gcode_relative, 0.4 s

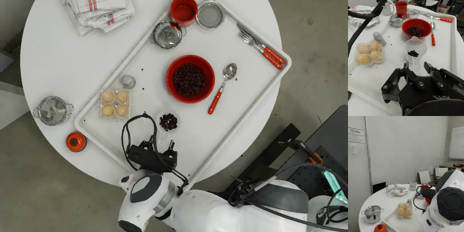R 517 175 79, 30 -64 -71, -90 -43 0, 52. Camera 511 130 1393, 3 -3 -100, -72 -69 0

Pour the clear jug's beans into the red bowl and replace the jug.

G91 G1 X0.0 Y0.0 Z0.0 A0.0 B0.0 C0.0 S52.7
